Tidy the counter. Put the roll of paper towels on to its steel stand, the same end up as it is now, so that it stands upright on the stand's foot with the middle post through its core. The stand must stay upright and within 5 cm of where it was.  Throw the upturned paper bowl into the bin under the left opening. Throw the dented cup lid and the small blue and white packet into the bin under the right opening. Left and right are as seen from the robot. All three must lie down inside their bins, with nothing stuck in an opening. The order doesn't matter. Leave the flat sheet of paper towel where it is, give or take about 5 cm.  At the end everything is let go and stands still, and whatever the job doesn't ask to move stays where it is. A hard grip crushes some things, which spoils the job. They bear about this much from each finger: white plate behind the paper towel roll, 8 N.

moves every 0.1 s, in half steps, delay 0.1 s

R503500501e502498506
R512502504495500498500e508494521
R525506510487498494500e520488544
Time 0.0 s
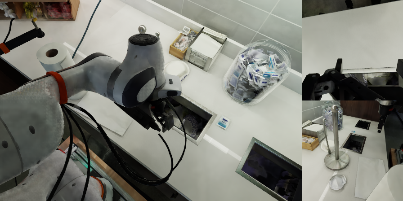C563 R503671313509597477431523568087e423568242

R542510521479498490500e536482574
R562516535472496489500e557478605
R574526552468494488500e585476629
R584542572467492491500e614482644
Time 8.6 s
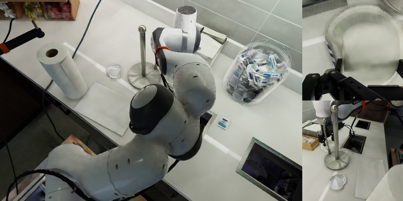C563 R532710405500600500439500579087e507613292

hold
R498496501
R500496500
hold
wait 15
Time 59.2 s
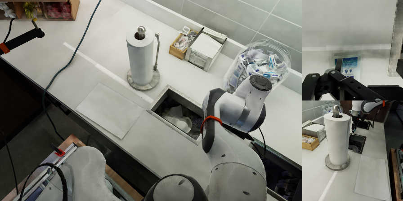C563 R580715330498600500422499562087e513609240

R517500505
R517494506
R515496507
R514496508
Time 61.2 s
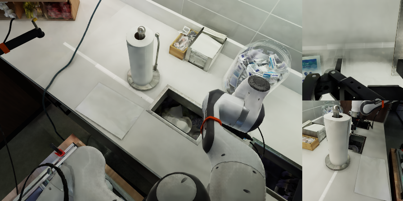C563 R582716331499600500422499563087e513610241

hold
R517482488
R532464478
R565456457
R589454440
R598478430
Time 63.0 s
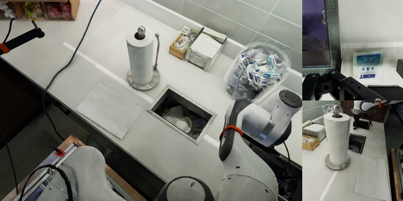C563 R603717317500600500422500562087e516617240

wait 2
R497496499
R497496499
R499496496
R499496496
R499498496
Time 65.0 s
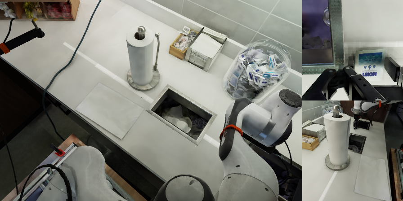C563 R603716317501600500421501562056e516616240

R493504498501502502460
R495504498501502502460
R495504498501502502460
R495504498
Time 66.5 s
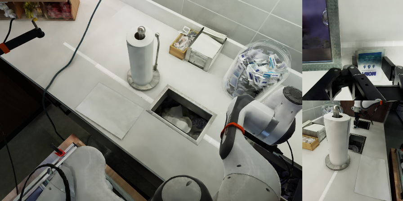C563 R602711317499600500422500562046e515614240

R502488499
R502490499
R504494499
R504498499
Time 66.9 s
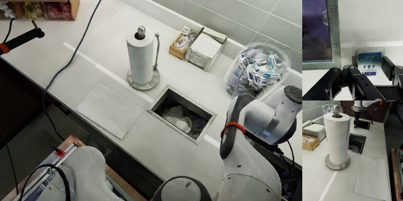C563 R602710317499600500422499562046e515613239

hold
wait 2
R516484473
R528468447
R549468406
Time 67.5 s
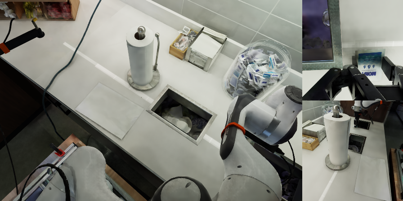C563 R602709316500600500422500563045e514613239

R565474374502502499490
R571500361
R571524361
R558540391503502503490
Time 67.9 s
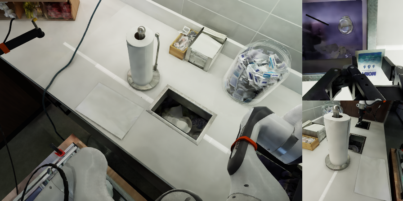C563 R611705296501600498423502563045e512612233

R549550425506502504490
R535542472508500504490
R524534502507500502490
R516524515507498502540
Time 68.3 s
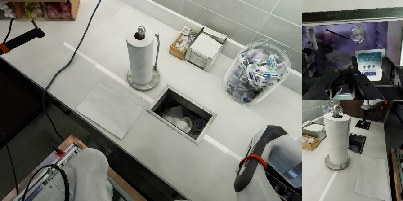C563 R616709282500600497424502565045e512615228

R514516516504498501540
R516514515504498501540
R516514513504498501535
R515514512504500501523
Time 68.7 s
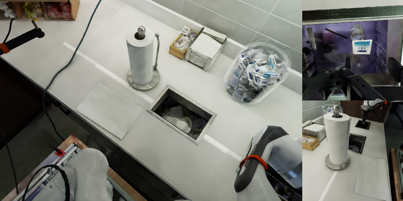C563 R616709283500600498423501564070e512616229

R511514507504500501511
R507510502
R504506499
hold
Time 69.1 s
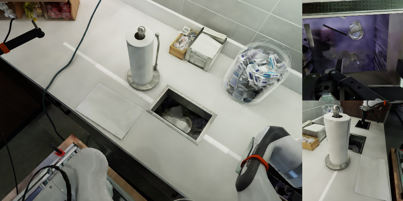C563 R618711284499600501423499564087e514618229

R499496498
R499494498
R499494498
R499494498
R499494498
R499494498
R499496496
R499496496
R499498496
R499498496
R499500496
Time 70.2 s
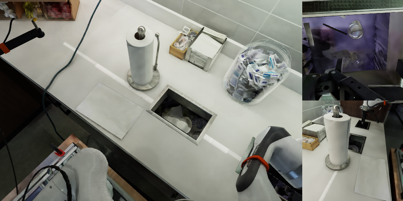C563 R618711284499600501423499564087e514619229

R497500497
R497502497
R497502497
R497502497
R497502497
R497502497
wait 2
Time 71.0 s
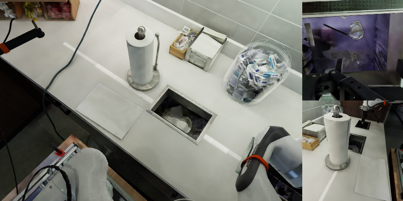C563 R618711284499600500423499564087e514618229

hold
hold
hold
hold
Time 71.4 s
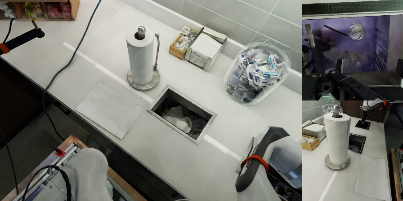C563 R618711284499600500423500564087e513618229

hold
R505468509
R510436516
R516390532
R520354544
R520354550
R519366557503502508500
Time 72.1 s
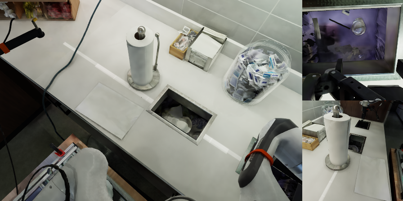C563 R621697287503600499423503564087e513614232

R511416547503500509500
R503460533506500511500
R499492520509500512500
R497506510510500511500
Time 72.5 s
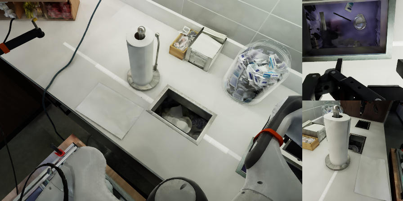C563 R623683292505600496424506564087e513610239

R496508506510500511500
R495506510510500511500
R497504510510498509500
R503502509506498506500
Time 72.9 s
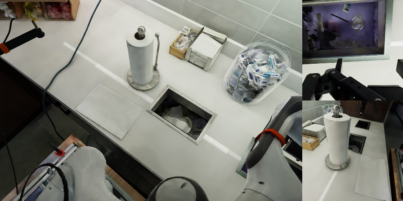C563 R622683292502600497424503565087e513610239

R505502509
R505502507
R502502506
hold
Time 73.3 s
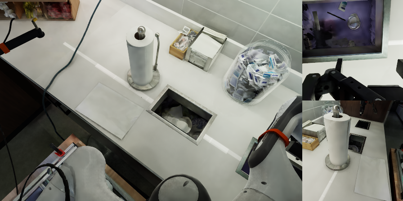C563 R623684293500600500423500564087e514612240

hold
R498496494
R498496494
R499498496
R499498496
R499498496
R499498496
R499498496
R499498496
R497498497
R497498497
R497498499
R497498499
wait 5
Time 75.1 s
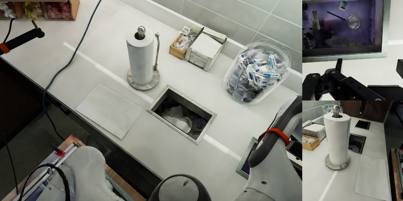C563 R623684293499600500423500564087e514612240

done
